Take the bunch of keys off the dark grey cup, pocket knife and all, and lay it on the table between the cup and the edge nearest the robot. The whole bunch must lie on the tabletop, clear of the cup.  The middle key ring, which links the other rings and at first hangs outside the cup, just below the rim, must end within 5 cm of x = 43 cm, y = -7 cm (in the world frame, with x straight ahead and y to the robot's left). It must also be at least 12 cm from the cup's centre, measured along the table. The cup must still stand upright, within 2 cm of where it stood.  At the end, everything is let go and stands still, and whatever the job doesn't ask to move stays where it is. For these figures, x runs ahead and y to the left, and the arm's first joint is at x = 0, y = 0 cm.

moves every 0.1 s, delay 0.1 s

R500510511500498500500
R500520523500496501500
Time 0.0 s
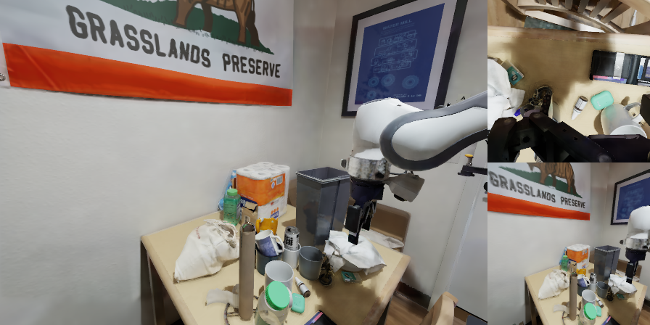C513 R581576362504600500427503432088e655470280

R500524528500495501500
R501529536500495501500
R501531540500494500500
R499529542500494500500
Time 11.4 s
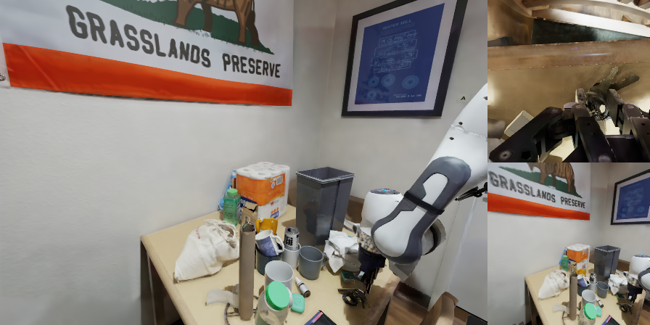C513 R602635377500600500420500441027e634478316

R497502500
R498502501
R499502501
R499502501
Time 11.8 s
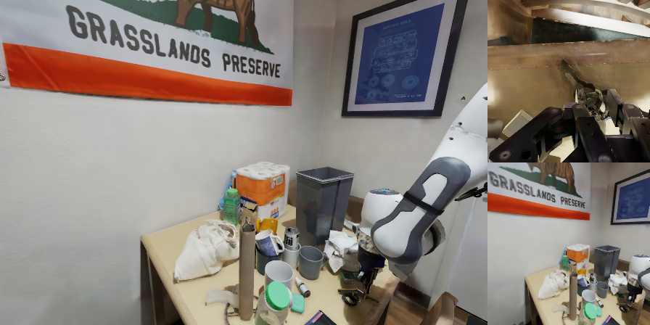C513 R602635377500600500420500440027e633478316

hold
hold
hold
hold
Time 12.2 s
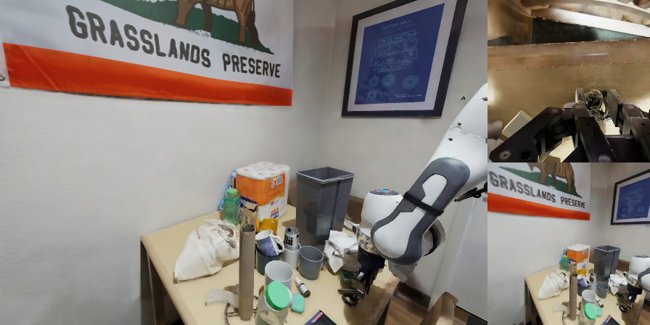C513 R602635377500600500420500440027e633479317

hold
R499499502
R499498503
R499497503
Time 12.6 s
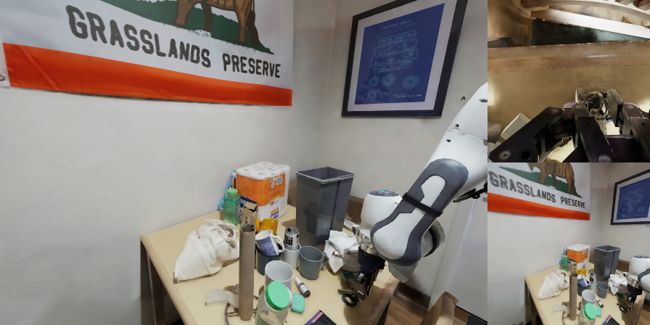C513 R602636376500600500420500440027e633479317

R499497502
R500498500
hold
hold
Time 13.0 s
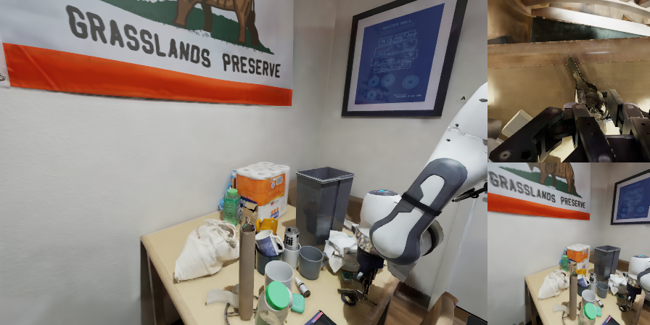C513 R602636377500600500420500440027e633479317

hold
hold
hold
hold
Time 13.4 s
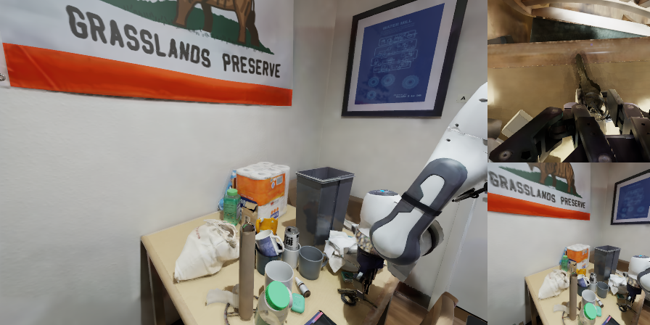C513 R602636377500600500420500440027e633479317

hold
hold
hold
hold
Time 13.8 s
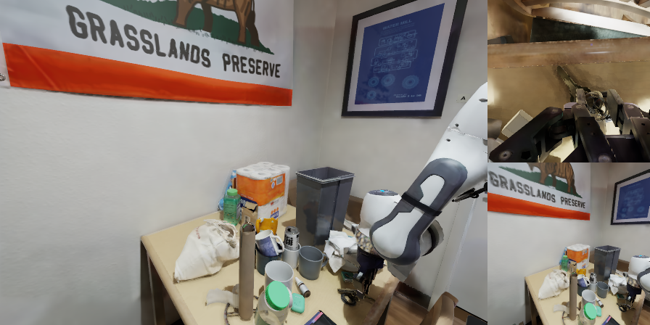C513 R602636377500600500420500440027e633479317

hold
hold
hold
R501498499500500500519
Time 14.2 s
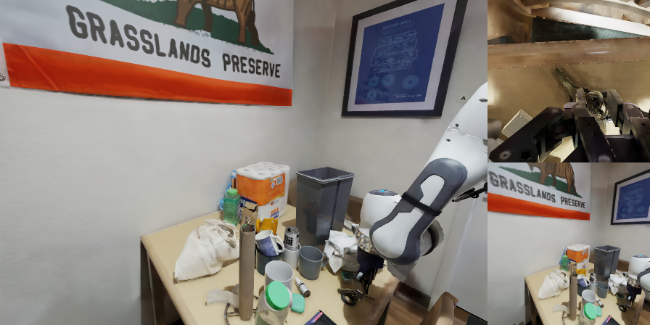C513 R602636377500600500420500441027e633479317

R501498499500500500519
R501499499500500500519
R501499499500500500518
R501500499499500500509
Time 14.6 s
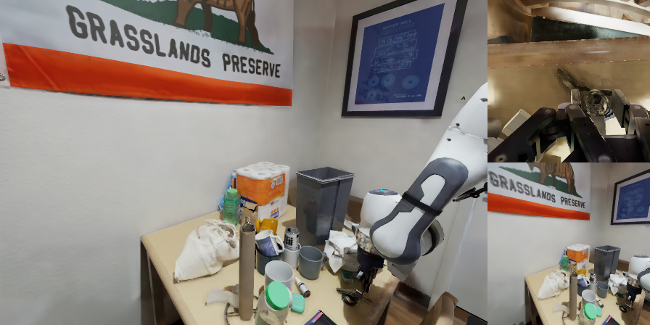C513 R602635377500600501420500441046e633479317

hold
hold
hold
hold
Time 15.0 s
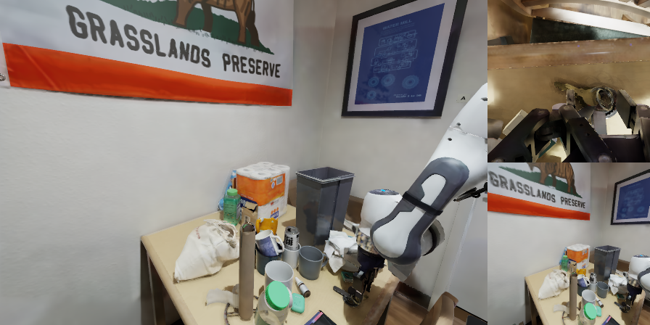C513 R602635377500600500419500441046e633479317

hold
hold
hold
R497480502500499500540
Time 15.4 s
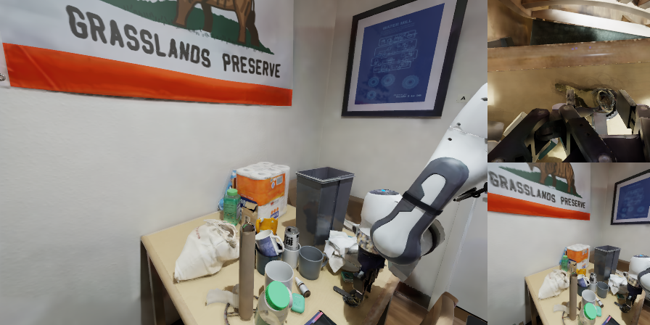C513 R602635377500600500419500441046e634478315

R496460504500499500540
R494439506501499500539
R494425507501499500529
R498441505502499500520
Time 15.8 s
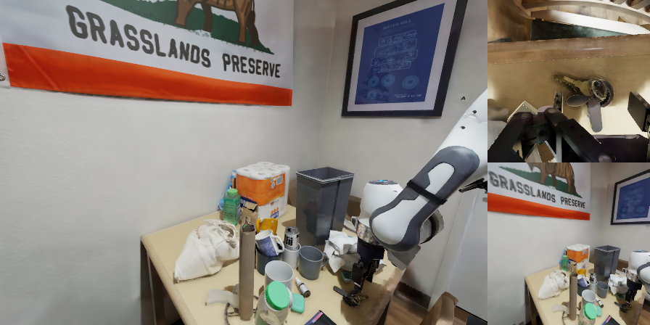C513 R600623378500600498420499441078e638475309

R501463503502500499510
R503486501
R505501500
R505506500
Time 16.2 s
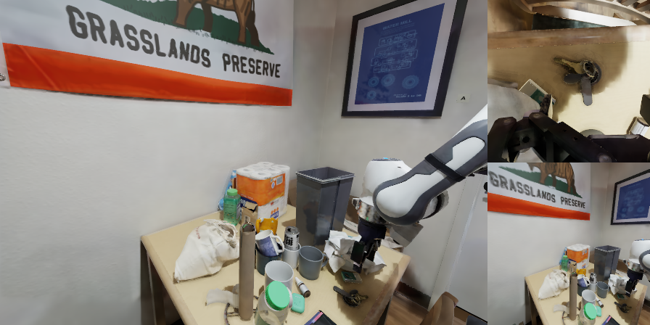C513 R599612378498600499420498440088e644471301

R505506501
R502505502
R500504502
R498503502
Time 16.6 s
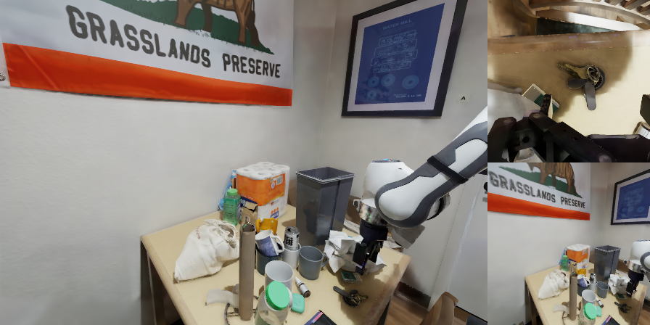C513 R601613378501600499419500441088e644472301

R497502502
R497501503
R498500504
R498500504
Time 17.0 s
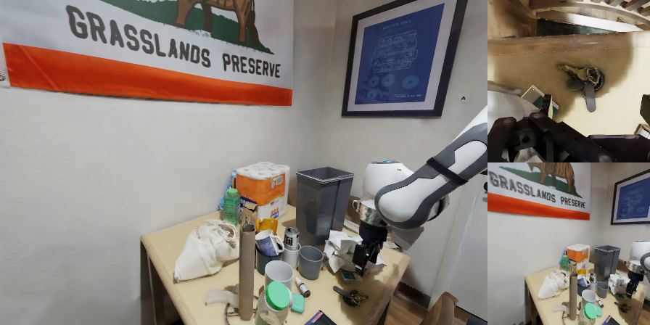C513 R601614378501600499419500441088e644472301

R499500503
R499500502
hold
hold
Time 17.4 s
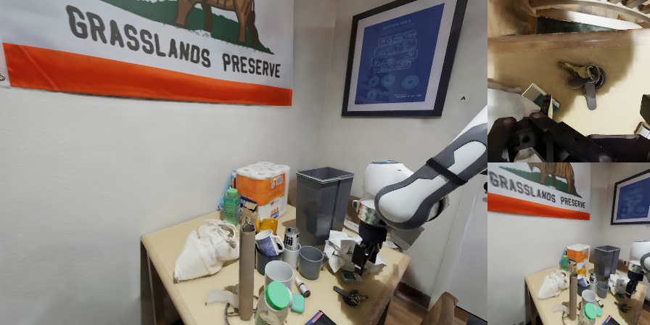C513 R600614378500600500419500441088e643472301

hold
hold
hold
hold
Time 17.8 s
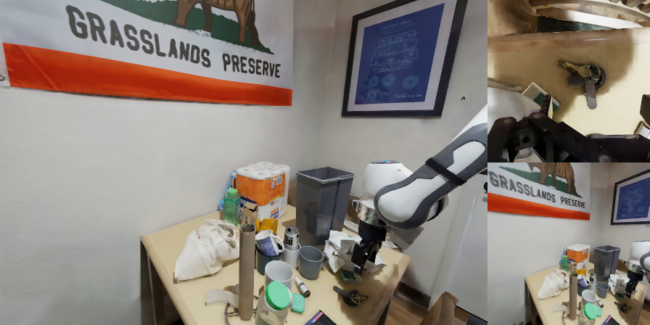C513 R600614379500600500419500441088e643472302

hold
hold
hold
hold
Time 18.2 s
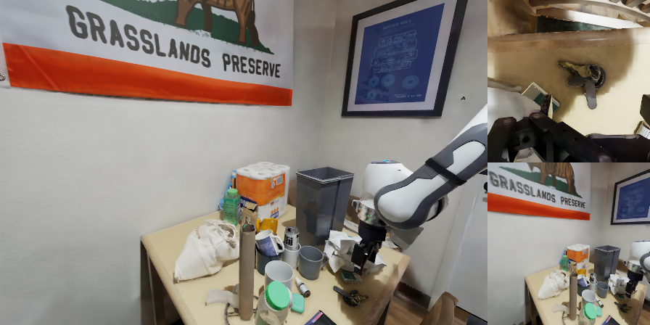C513 R600614379500600500419500441088e643472302

hold
hold
hold
hold
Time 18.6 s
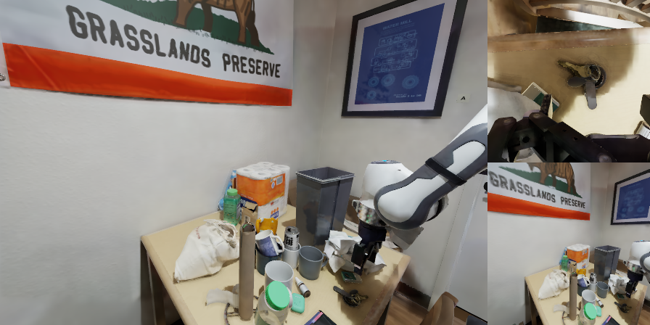C513 R600614379500600500419500441088e643472302

done
